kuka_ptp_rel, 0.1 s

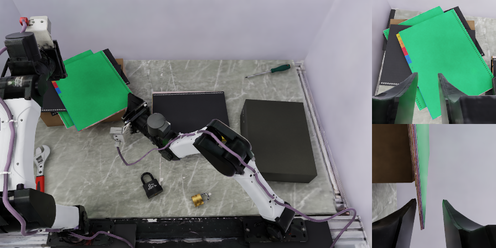R joints 53 138 80 58 6 -90, 426 170 140, 68 73 2, -2 -1 100, 37. L joints 6 79 89 -37 -1 0, 398 350 349, 89 10 -45, 12 -99 0, 27. Camera -186 5 971, 52 -3 -85, -2 -100 2

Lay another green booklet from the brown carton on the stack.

R: PTP_REL {A1 -0.04, A2 0.16, A3 0.26, A4 -0.01, A5 -0.04, A6 0.17}
R: GRIP(0.0)
L: GRIP(27.9)
